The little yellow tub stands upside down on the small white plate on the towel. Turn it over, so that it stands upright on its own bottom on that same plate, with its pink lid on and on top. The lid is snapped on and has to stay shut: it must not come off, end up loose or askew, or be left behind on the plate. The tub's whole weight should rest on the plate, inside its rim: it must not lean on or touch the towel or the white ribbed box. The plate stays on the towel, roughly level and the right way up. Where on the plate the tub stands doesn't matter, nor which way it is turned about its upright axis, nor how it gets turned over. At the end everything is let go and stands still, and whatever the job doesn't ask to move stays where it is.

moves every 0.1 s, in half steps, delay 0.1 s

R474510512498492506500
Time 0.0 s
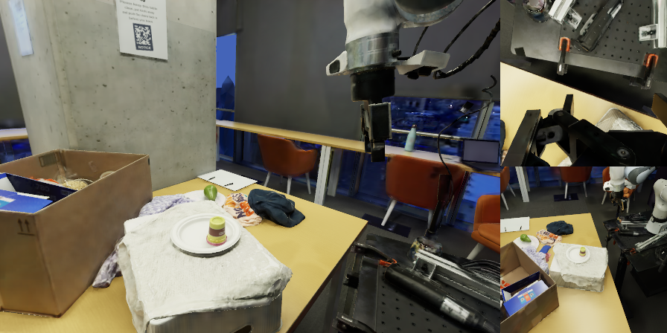C517 R562534368517598491469496405089e646428313

R450520526495486509500
R424530538493480515500
R432524531492484512500
R423526535491482514500
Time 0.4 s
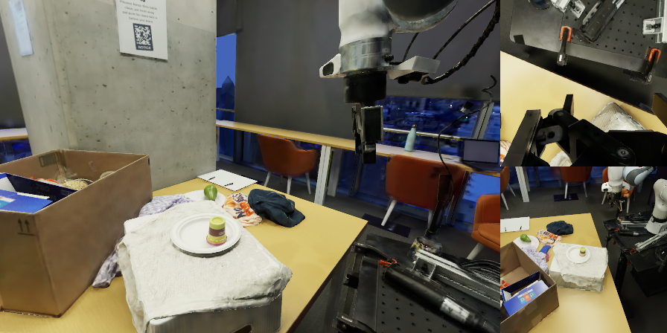C517 R556537372513599491475494403089e642428316

R417528537489478517500
R407530542489474519500
R426522535490480515500
R423526535490480515500
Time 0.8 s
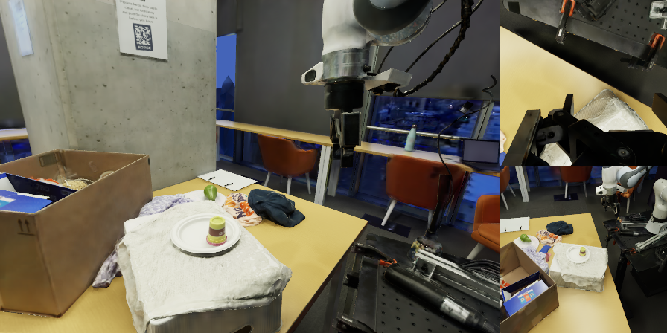C517 R547541376507599488486489402089e633428322

R417526537490476518500
R405530541490474521500
R425524533491480516500
R422528536491478516500
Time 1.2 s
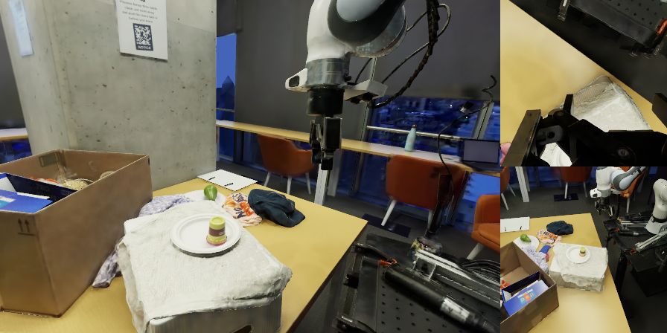C517 R537544381501599484497484401089e625429327

R417530537490474518500
R410530539490472521500
R404534542489470522500
R400538544489466525500
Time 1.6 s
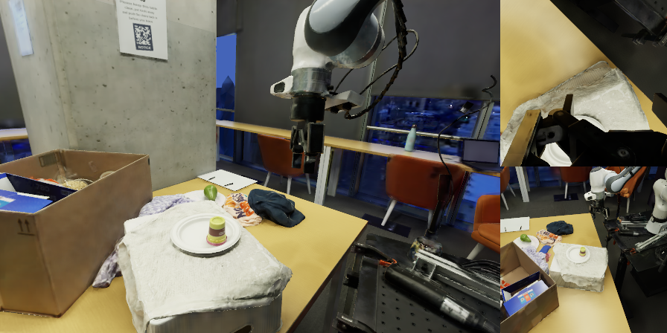C517 R527548384495598479511479403089e615431332

R411536543491470523500
R410538544489468525500
R407538545488466527500
R421530538491472523500
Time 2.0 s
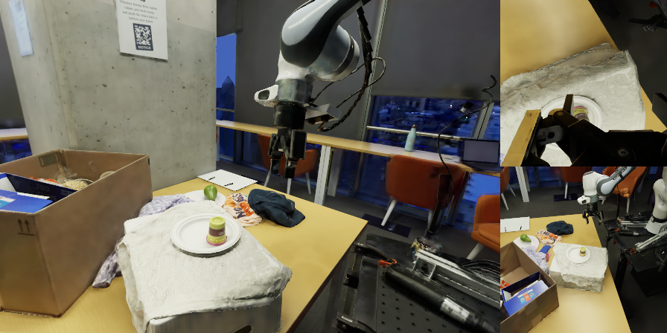C517 R516554389488595472529477407089e606436338

R418534535488468524500
R413536531485462527500
R409536528483458530500
R409538528481456531500
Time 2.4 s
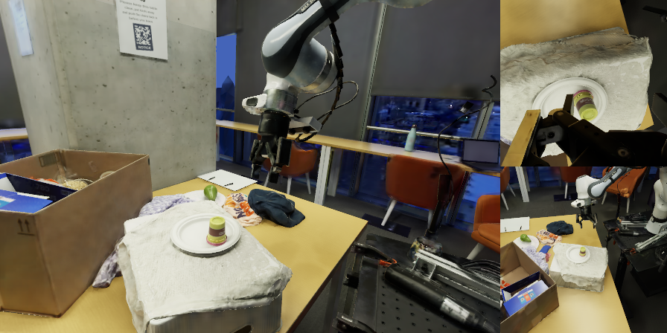C517 R505559393482592465546477415089e597443346

R411540524482454534500
R417538521482454534500
R422536515480454536500
R427532512480454536500
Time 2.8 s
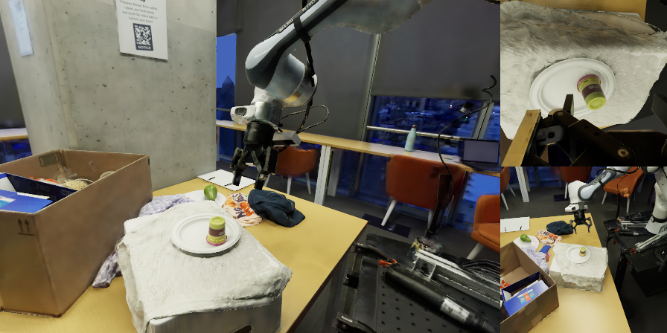C517 R495565395478586454567480429089e590452355

R433530508480454536500
R441526505482456534500
R452518504485466527500
R459514502485470527500
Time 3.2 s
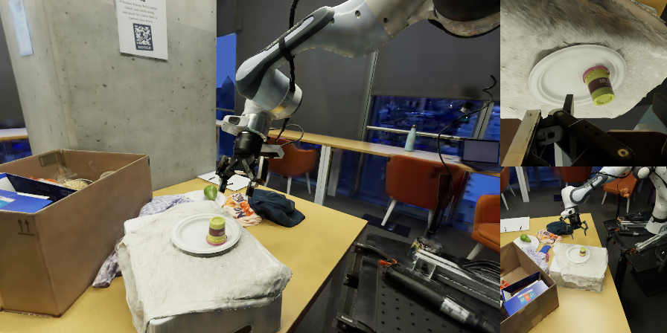C517 R489570395477579443583485446089e586463363

R464510499485472524500
R469508497485472524500
R473504498489478519500
R477506496489480519500
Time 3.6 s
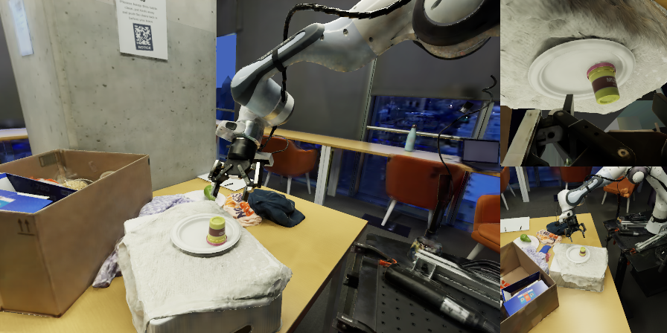C517 R486572395478574436590491458089e584470367

R481506494489478519500
R484506491488476521500
R485506493489478519500
R487504497490484515500
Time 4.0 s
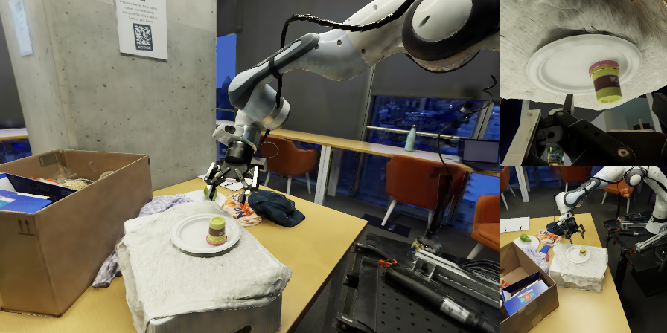C517 R484574393479570432594496467089e582475370

R489500501494490510500
R492496504496494507500
R495494503498494506500
R496494502496496505500
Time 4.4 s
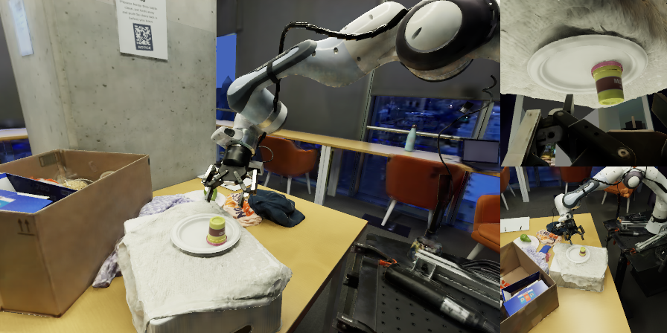C517 R483575393479568430595498470089e582478371

R497494500496496505500
hold
hold
hold
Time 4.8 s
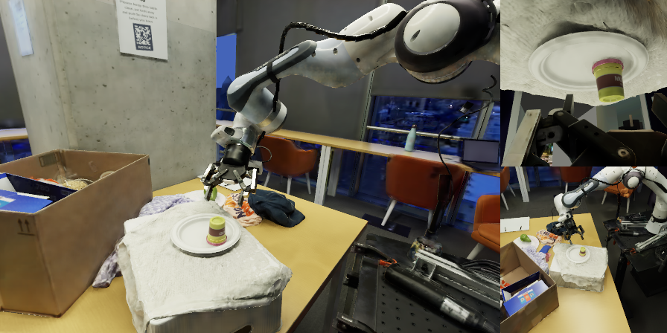C517 R483574393479567429596499471089e582479371

hold
hold
hold
hold
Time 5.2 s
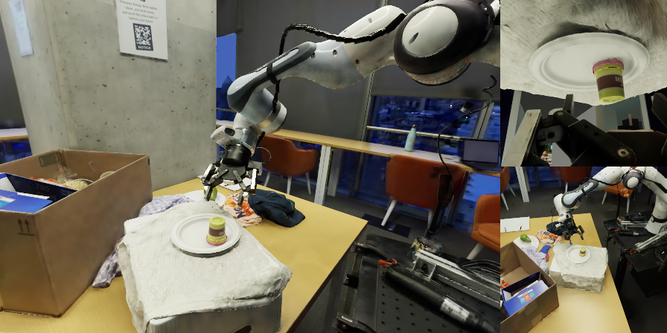C517 R483574393479567429596500471089e582480372

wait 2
R498514475500502500484
R496530449500504500484
R496542431500504500486
R495550425503504500492
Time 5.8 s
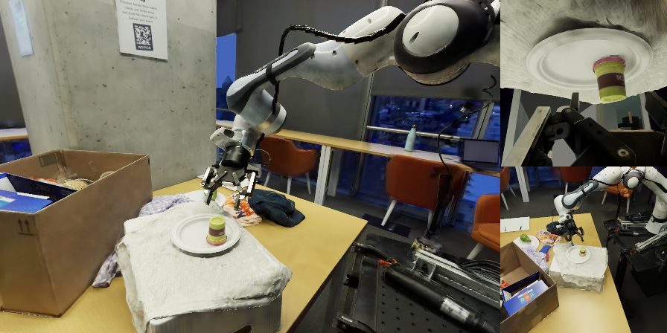C517 R482577389478565427596499471072e581480371

R499548426506504500500
R504532446507504498495
R510518464507504498500
R509504486507504501500
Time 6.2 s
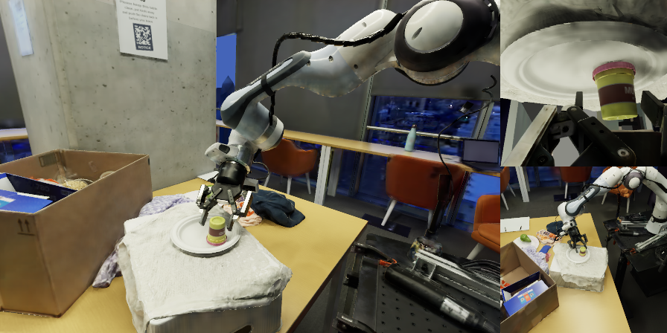C517 R480584379479565427596499471066e580479369

R507496504507504501500
R506494508507504501460
R508494506506502500460
R507496504506502500460
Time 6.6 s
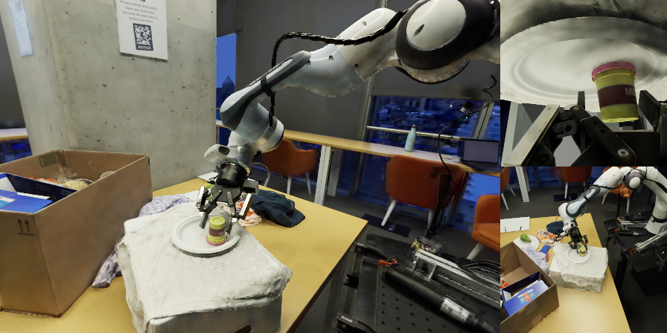C517 R480584379478565427596499470054e580479369

R507498504506502500460
R507498504506502500460
R507498504506502500460
R507498501506502500460
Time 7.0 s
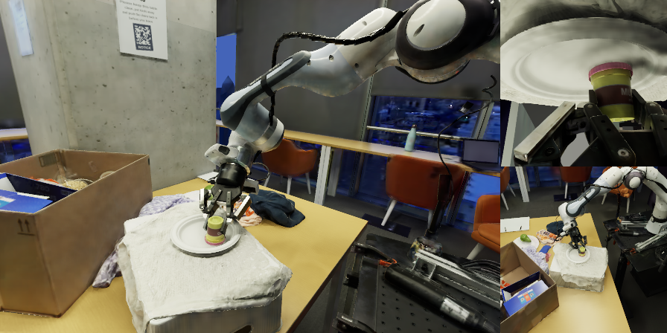C517 R480583380478565427595499470041e580478369

R507498501506502500460
R507498498
R505498497
R503500497
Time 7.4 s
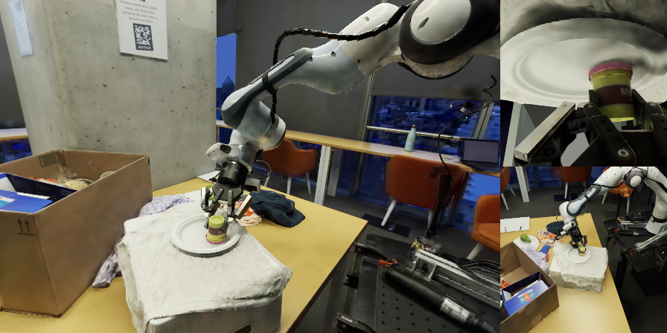C517 R481583380477567429595500469041e580476368

hold
R497488497
R496474499
R496472502515500494490
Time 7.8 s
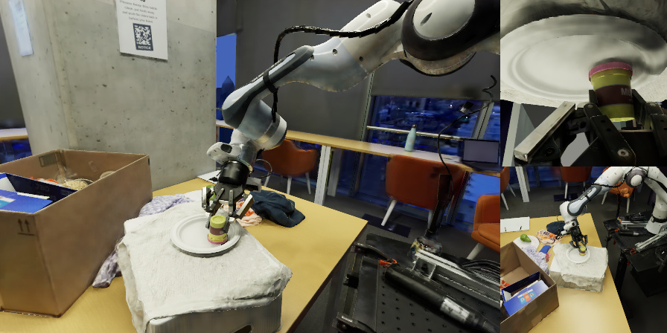C517 R481582380477567430595500470041e581474367

R497474503529500490490
R499480502543500484490
R501484498551500477490
R501488498553502477490
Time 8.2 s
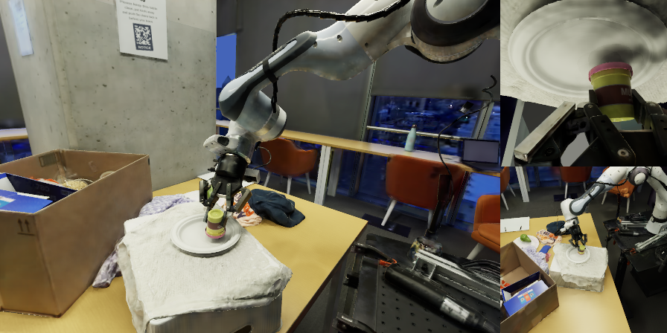C517 R479579381480578441595502470041e580468361

R503492500555502476490
R505496504553502477490
R502500507553504477490
R499502510553504477490
